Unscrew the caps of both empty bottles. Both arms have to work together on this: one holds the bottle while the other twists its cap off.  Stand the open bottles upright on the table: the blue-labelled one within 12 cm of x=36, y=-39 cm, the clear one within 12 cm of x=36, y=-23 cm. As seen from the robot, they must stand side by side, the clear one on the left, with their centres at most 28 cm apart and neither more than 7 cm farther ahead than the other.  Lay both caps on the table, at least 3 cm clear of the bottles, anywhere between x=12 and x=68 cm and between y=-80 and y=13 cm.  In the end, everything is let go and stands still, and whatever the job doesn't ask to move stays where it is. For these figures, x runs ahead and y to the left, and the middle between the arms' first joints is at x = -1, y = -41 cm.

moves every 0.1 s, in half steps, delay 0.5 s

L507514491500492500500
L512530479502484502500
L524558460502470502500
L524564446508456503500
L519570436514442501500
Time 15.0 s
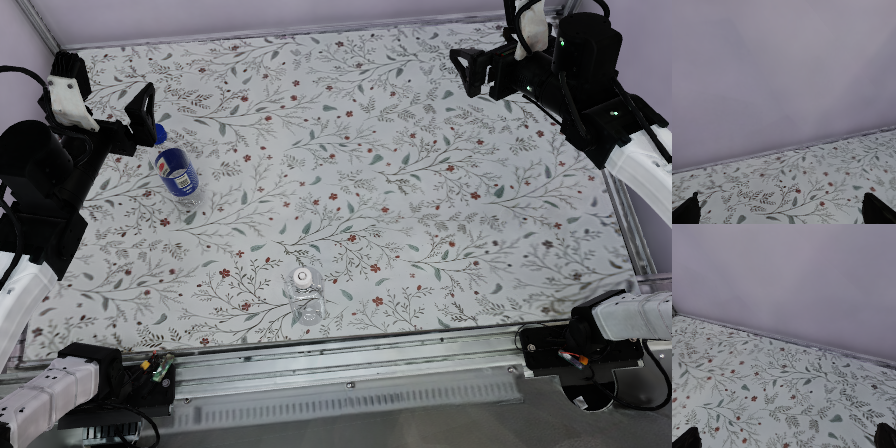C565 R551655400451532581587508549099 L421650378520506598598497480098

L507576432516428500500
L495584433518420498500
L487584434521416494500
L480590442519416490500
L478588443522420486500
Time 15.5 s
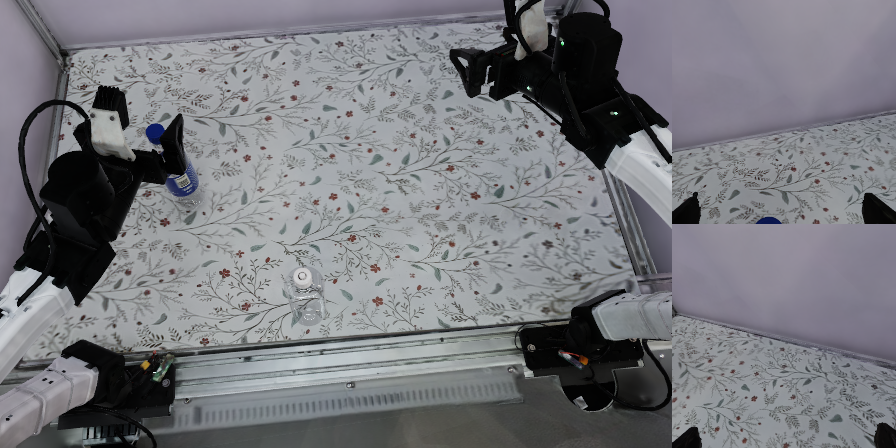C565 R551655400451532581587508549099 L431666370512511599599502487098

L470570457522432480500
L469558469523444476500
L465536484521460476500
L472524495516472480500
L484506498514484483500
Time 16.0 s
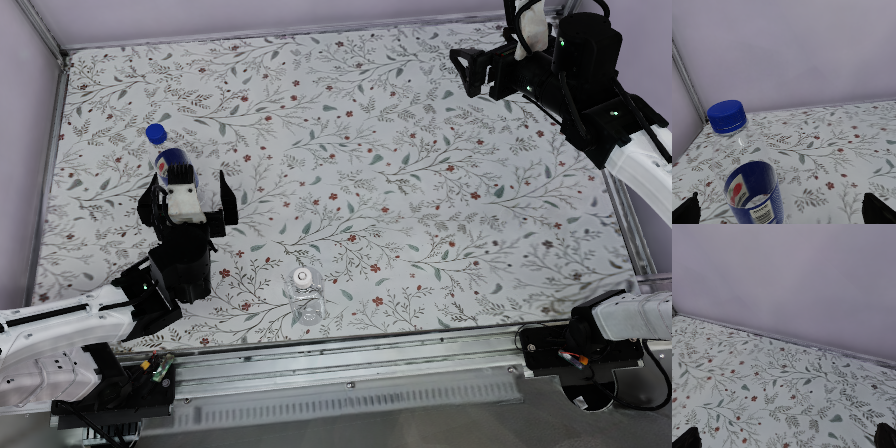C565 R551655400451532581587508549099 L439688360481508598598514517098

L490496499511490487500
L494492497509492491500
L492494497504494496500
L492496495502494500500
L492498495500494502500
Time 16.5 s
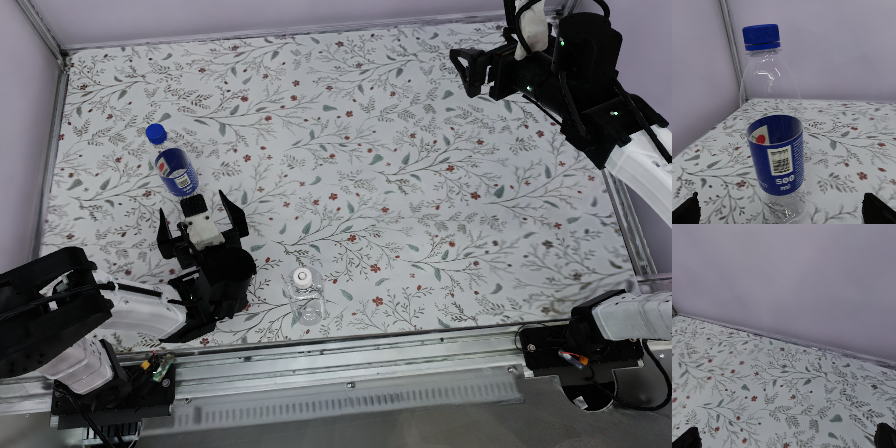C565 R551655400451532581587508549099 L436701356458502591591507542098

L492498495
L494500497
hold
L500496500
L502494500
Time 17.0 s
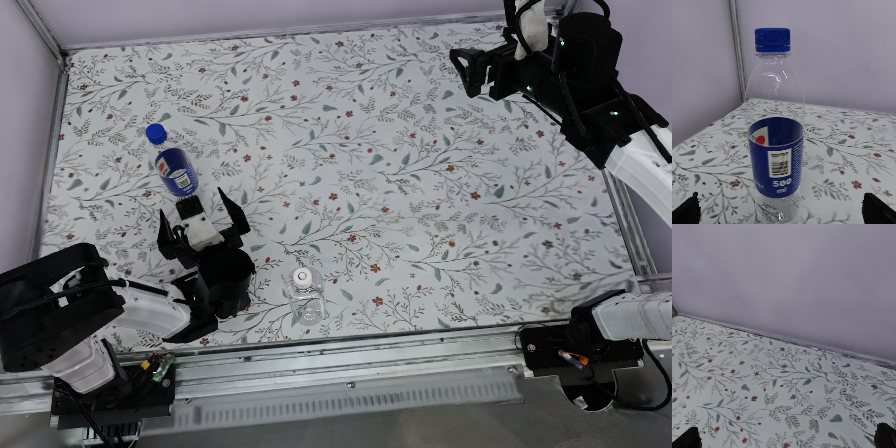C565 R551655400451532581587508549099 L436700356456501590590500544098

L502494502
L504496502
L504498502
L506498503
L504498502
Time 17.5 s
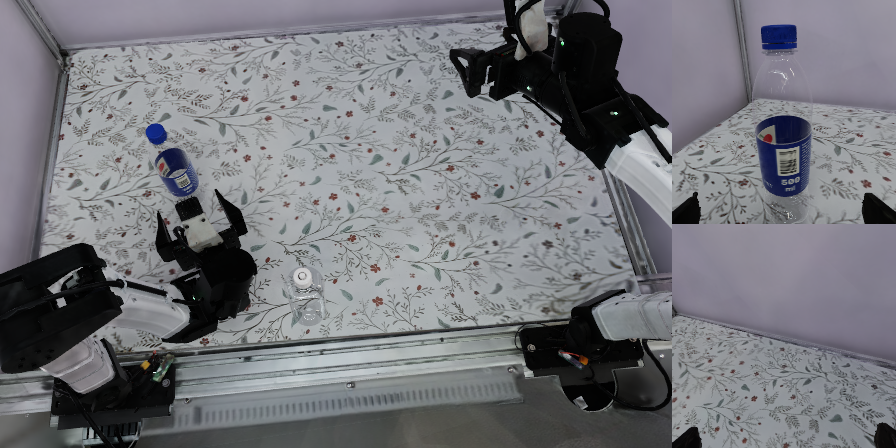C565 R551655400451532581587508549099 L435701356455501589589503545098

hold
hold
hold
L495508512
L489514525
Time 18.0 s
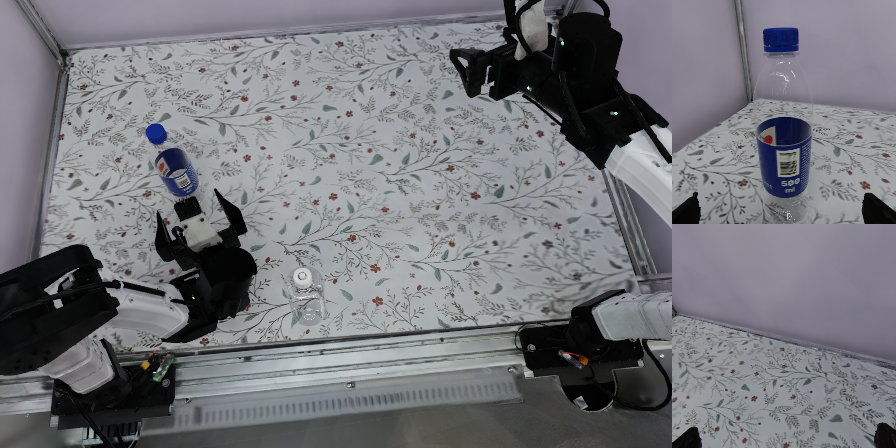C565 R551655400451532581587508549099 L435700356455501589589502545098

L477526548
L469536565
L463536579500506502500
L465530587502510500500
L475516584504514498500
L484504579506516497500
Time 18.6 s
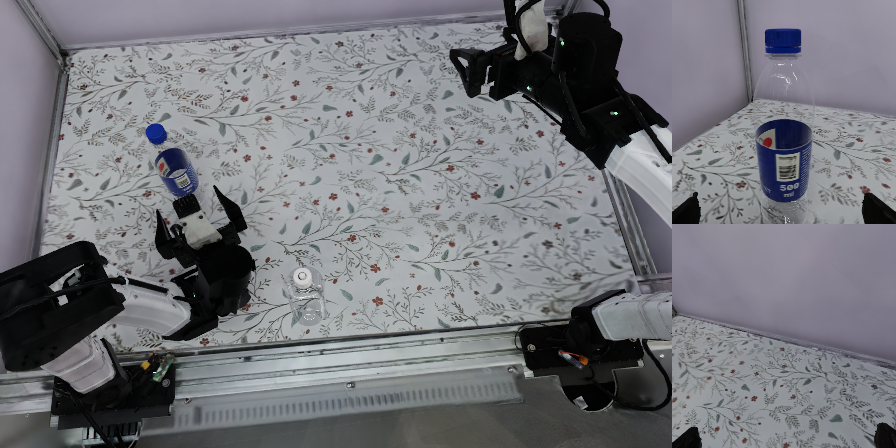C565 R551655400451532581587508549099 L433702359452501588588501547098

L498496560506516497500
L503496545504516498500
L509500527502514500500
L510500515500512502500
L509502509500508502500
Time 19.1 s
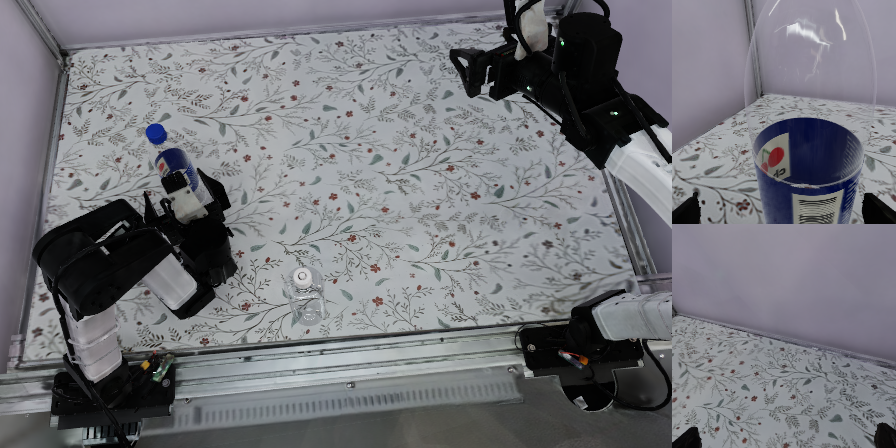C565 R551655400451532581587508549099 L423709373449502586586503551098

L507502507500506502500
L505502507500506502500
L506502505500506504500
L504502504
hold
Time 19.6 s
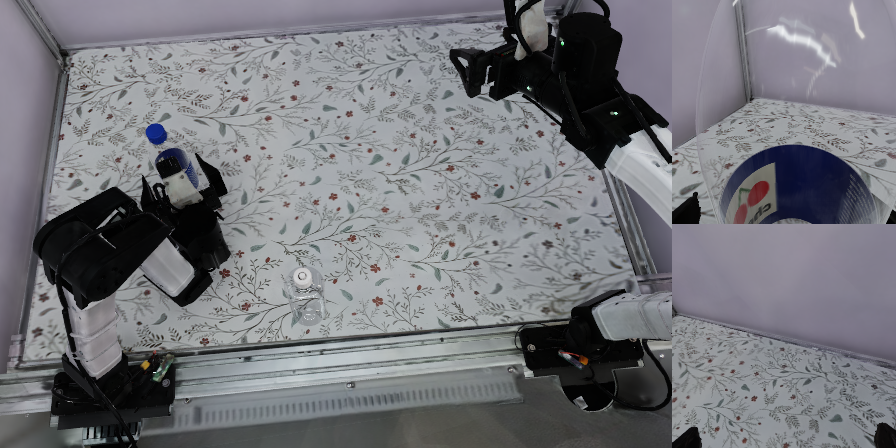C565 R551655400451532581587508549099 L423708378452502588588501548098

hold
hold
hold
hold
hold
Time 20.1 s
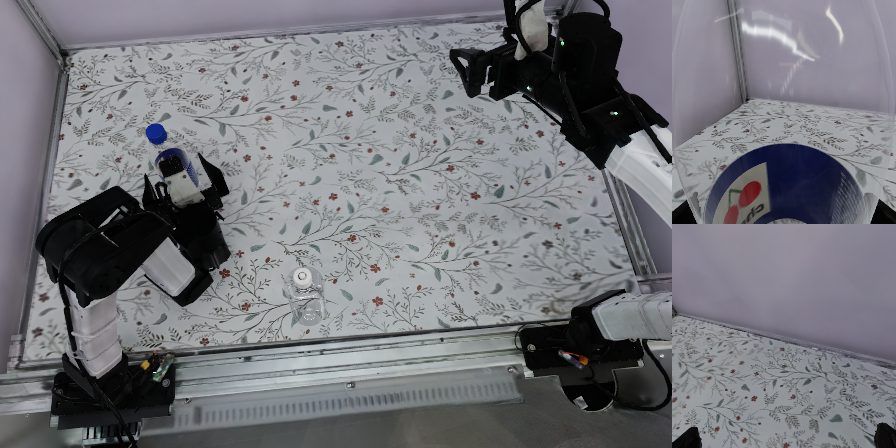C565 R551655400451532581587508549099 L423709379455502589589502545098

hold
R500500500500500500460 L498502498500500500460
R500500500500500500460 L498502498500500500460
R500500500500500500464 L498502498500500500460
R500500500500500500489 L498502498498500500482
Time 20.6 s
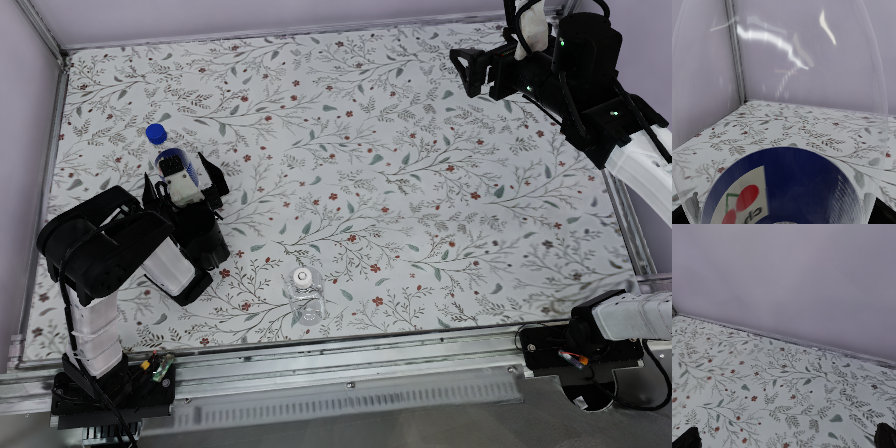C565 R551655400451532581587508549099 L424708379455501589589502545098

R500500500500500500493 L498502498498500500488
L498502498498500500493
L498502498498500500493
L498502498498500500493
R492502495494500503500 L504484500498502502490
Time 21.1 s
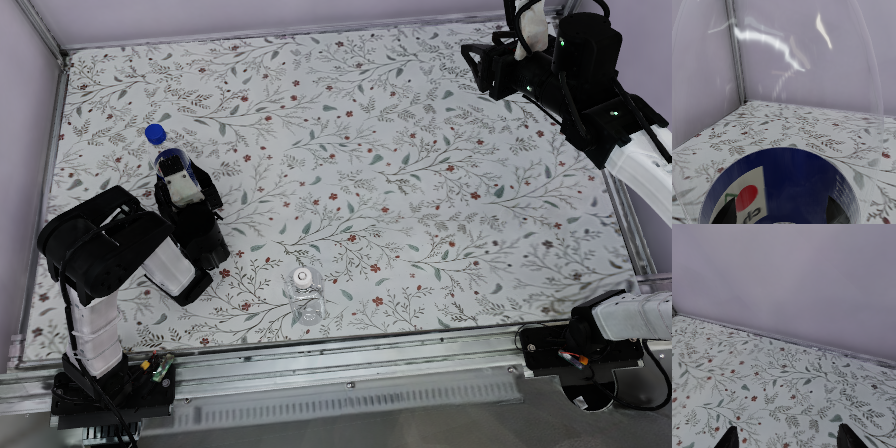C565 R551655400451532581587508549050 L424708379455501589589501545050

R483502490487500507500 L510468501498504504490
R468506478474500513500 L537448508495520510490
R451504471464502520500 L567434517494534515490
R434498463455504525500 L602442527493552525490
R430496458447508526500 L627454536490564533490
R430504456441512526500 L651470540492574539490
R433512453437516523500 L660472543496578542490
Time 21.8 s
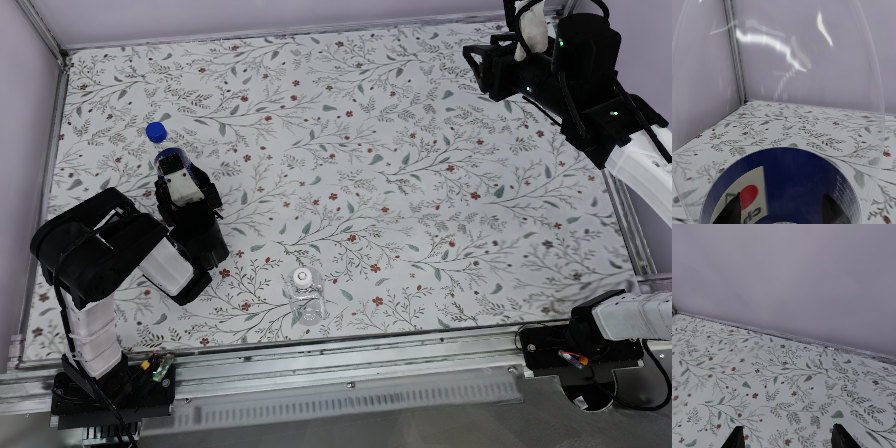C565 R551658399451536579587512548050 L424706379456502590590503544050

R433520451433520521500 L667472540504578541490
R431522448434524517500 L671476538508578541490
R431522450434528513500 L675488537512578541490
R431524448434530511500 L677498535515580544490
R433528451437534507500 L674500531520576540490
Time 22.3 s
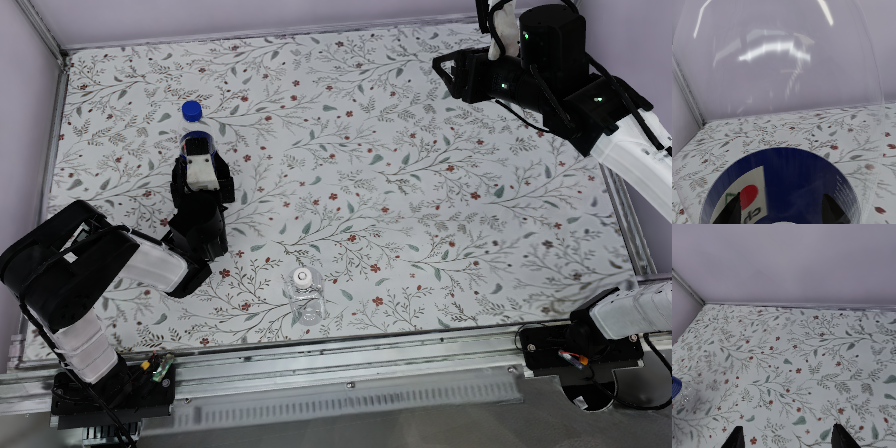C565 R536658392445550566583538541050 L441700384487504599597521512050

R436530455439534504500 L670498528524574537504
R446532464450532499500 L650496522525566531490
R457532471458530498500 L633494518525558527493
R476528481472524495500 L600492509522544518493
R487518489482518496500 L576490504521534512493
